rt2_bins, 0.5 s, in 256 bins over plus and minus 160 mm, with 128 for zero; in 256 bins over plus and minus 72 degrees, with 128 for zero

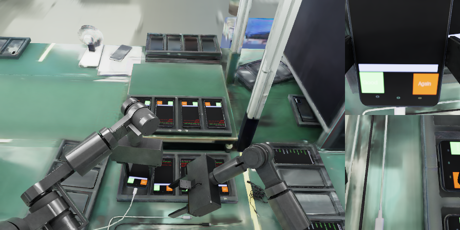R 472 18 72, 0 65 -76, 100 1 1, 94. L 572 138 65, -2 -2 -100, -13 -99 2, 74. Camera 23 47 914, 71 -2 -71, 0 -100 3

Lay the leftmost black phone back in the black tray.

0 128 128 128 128 128 128 1 132 135 106 130 129 138 87
